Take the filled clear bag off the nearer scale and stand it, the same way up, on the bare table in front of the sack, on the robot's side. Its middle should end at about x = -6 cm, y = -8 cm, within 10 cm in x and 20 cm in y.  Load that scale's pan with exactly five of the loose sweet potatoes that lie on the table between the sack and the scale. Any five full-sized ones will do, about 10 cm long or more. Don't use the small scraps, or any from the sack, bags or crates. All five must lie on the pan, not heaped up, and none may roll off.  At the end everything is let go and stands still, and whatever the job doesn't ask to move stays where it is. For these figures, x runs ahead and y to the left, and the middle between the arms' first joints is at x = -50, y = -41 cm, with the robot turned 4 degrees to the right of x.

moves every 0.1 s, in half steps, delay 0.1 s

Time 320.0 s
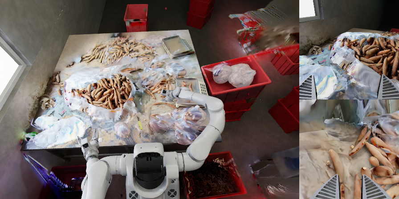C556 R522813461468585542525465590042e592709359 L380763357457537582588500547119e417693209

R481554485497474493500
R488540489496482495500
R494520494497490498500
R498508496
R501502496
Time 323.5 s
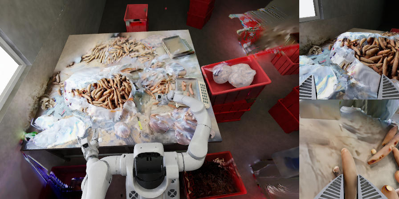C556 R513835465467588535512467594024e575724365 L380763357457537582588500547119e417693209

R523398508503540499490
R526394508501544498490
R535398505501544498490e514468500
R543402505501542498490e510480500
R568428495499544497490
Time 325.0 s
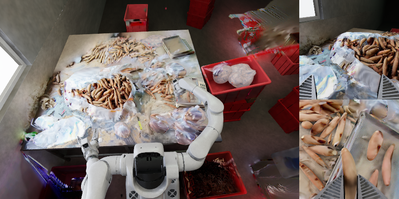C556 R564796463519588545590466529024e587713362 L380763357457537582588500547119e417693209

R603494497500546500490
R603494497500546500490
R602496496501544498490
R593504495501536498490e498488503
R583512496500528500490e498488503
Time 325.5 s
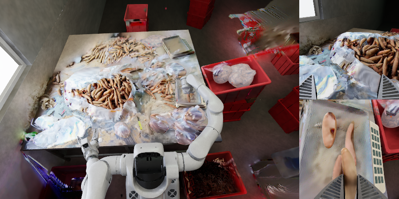C556 R589796462534588534594466493024e587713362 L380763357457537582588500547119e417693209

R560520507502514501490
R545546504
R528554497
R518548495
R511534498
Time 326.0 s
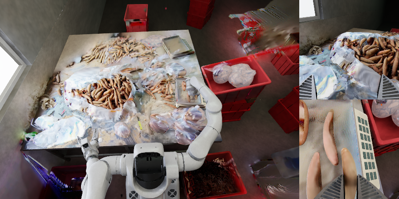C556 R601805462536588531593467485024e587715361 L380763357457537582588500547119e417693209

R508528498
R506524499
R504522498e501498498
R503514499501502498517e503492499
R497494508503502499517
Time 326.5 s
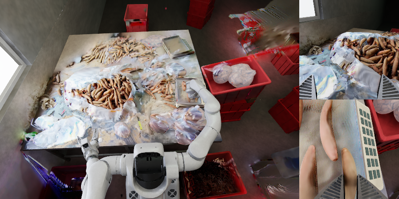C556 R603812460537588530593466485024e587717361 L380763357457537582588500547119e417693209

R496492507502500501516
R501494503
R502498501
hold
hold
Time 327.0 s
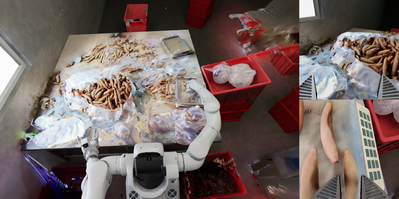C556 R602811461537588531593466484039e587716361 L380763357457537582588500547119e417693209

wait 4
R495476497503496502500
R490454493506492502500
R473424494511486502500
R453408495513482506500
R416438503514480507500
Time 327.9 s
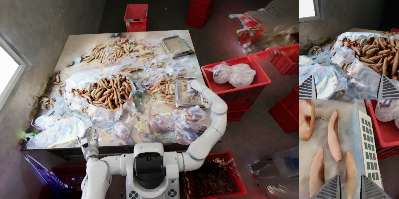C556 R598802460533587537594468491039e594712356 L380763357457537582588500547119e417693209

R390476513517478507500
R372502515517476507500
R371512512515478506500
R368516510513478506500
R365516510513476506500
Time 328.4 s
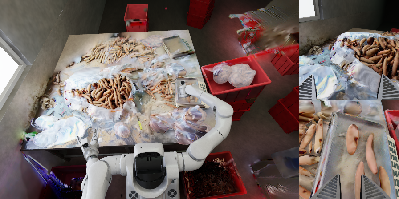C556 R570797463519582554597474505039e599711352 L380763357457537582588500547119e417693209

R364516512514476507500
R361516510514476507500
R361516510514476507496
R358516510514476507500
R361526510514476507500
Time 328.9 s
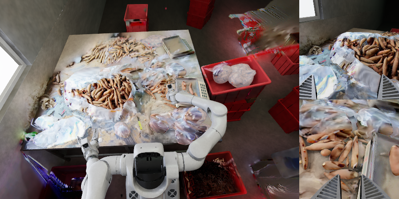C556 R538800467503575567595478521036e594717355 L380763357457537582588500547119e417693209

R363536509514476507500e461556512
R386570505513476506500e463572501
R405604501512476508500
R441616498510478507500
R464612500508482506500
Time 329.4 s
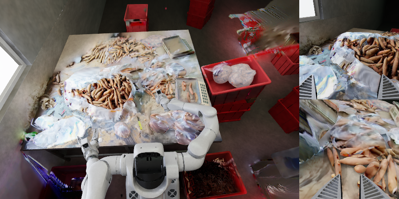C556 R510813471483564575590479538035e586730357 L380763357457537582588500547119e417693209

R483584500507488504500
R488560497505492503500e489546481
R493530496e495530487
R497518493
R497504498
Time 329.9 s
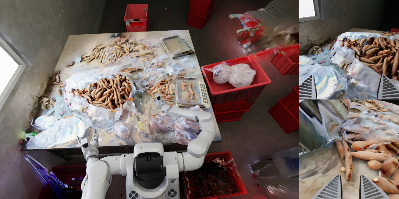C556 R507828472476560576587479545035e583740353 L380763357457537582588500547119e417693209

hold
R496500499
R496500499
hold
hold
hold
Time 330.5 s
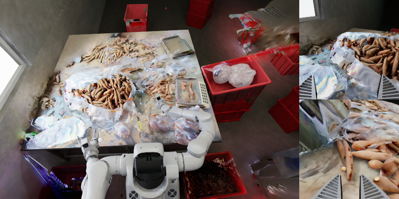C556 R506828471475560576587479545035e582741353 L380763357457537582588500547119e417693209

hold
R496514517500502500500
R492528533500504500500
R485538543
R481540545498502499500
R484530535
R485522522
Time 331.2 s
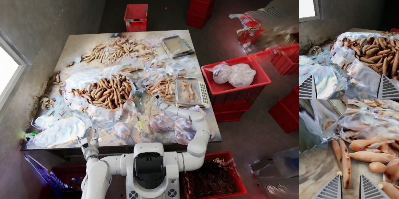C556 R505835481478560576588479543035e572745355 L380763357457537582588500547119e417693209

R490516515499500502490
R493514514499500502490
R495510511500500500493
R497506505
R497502501500500500477
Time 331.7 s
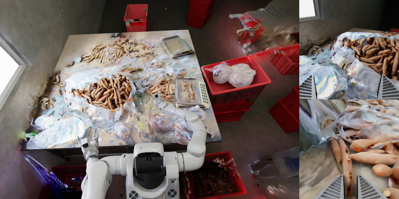C556 R503838485478561576588479543023e565748356 L380763357457537582588500547119e417693209

R498502499500500500478
R500502500500500500485
R500500500500500500485
R500500500500500500485
hold
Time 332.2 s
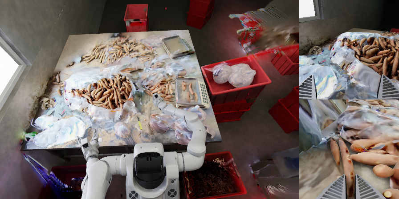C556 R503839485477560576588479543016e565748356 L380763357457537582588500547119e417693209

R507490486500504500490
R515480471500508500490
R519456472500514500490
R518434481500518500490
R521404490500522500490
R529384496500526500490
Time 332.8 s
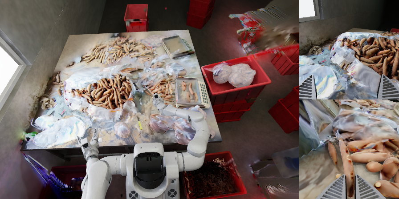C556 R505829478486561578592480533016e572744356 L380763357457537582588500547119e417693209

R539374502501528498490e516476508
R545376504501528498490e509480508
R574414497498528499490
R595432502498528499490
R619448513501530498490
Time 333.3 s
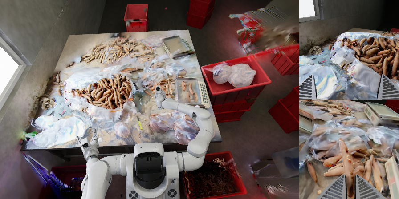C556 R518803478505561579598480509016e577737359 L380763357457537582588500547119e417693209

R627468516501530498490
R634442537507534500490
R629440541509532501490e519420515
R613462533507526500490
R600484524504522501490
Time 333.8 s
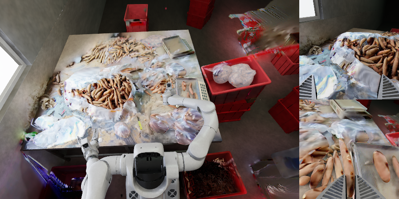C556 R549798481526561575596479484016e584720361 L380763357457537582588500547119e417693209

R575528510500512500490
R555556504
R533558498
R520548499
R510536500
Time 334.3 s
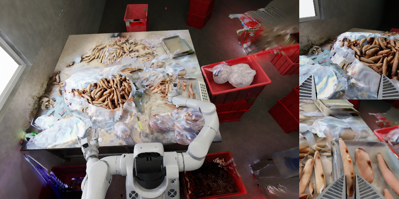C556 R563805483531561573595480477016e586722360 L380763357457537582588500547119e417693209

R506528499e492500504
R504524498e494496506
R501510506
R501502506502500501517
R502502501500500500517
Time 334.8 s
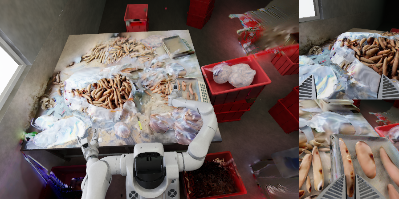C556 R564811483531560573595479477016e585723360 L380763357457537582588500547119e417693209

R501504498500500500516
R502504497
R502504497e497492505
R501504498e497492505
R496492507
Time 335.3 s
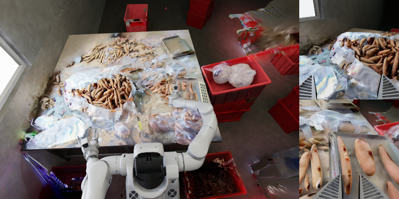C556 R565813483531561573595479477031e585723360 L380763357457537582588500547119e417693209

R501496503
hold
hold
hold
hold
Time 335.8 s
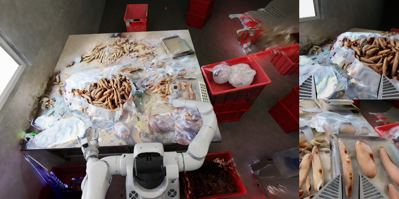C556 R564812483531560573595479477031e585722360 L380763357457537582588500547119e417693209

hold
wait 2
R493480493495498504500
R490460486489494509500
R499428473481492514500
R509406462474490516500
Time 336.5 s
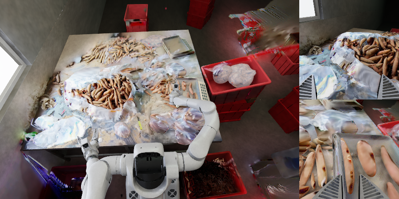C556 R563808480526566570597482481031e589717359 L380763357457537582588500547119e417693209

R531396451472488520540
R552398441472488520540
R558412443473490518540
R552422451477492516540
R542442466485494512540
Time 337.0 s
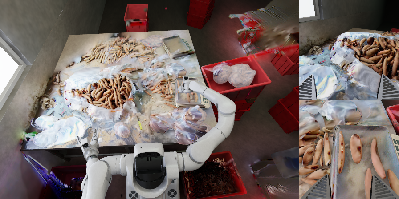C556 R570788466507585552600496493087e601700351 L380763357457537582588500547119e417693209

R530460477490496508524
R515480488495498504510
R507490497
hold
hold
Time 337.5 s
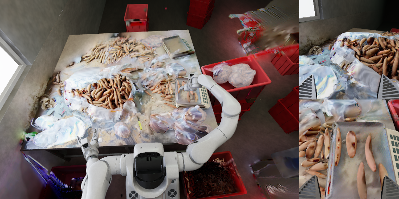C556 R575782462502588547600500496119e603696349 L380763357457537582588500547119e417693209

hold
hold
hold
hold
hold
hold
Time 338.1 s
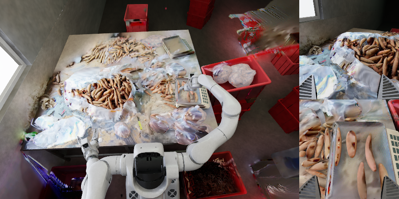C556 R575781462502588547600500496119e603696349 L380763357457537582588500547119e417693209

hold
hold
hold
hold
hold
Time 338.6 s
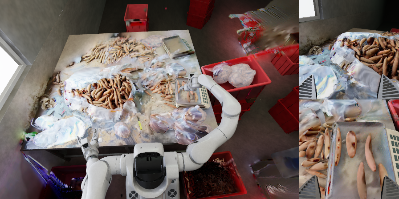C556 R575781462502588547600500496119e603696349 L380763357457537582588500547119e417693209

hold
hold
hold
hold
hold
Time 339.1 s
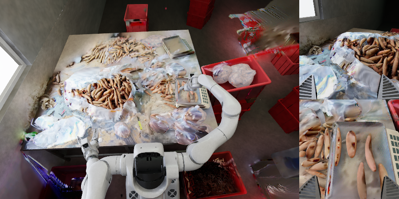C556 R575781462502588547600500496119e603696349 L380763357457537582588500547119e417693209

done
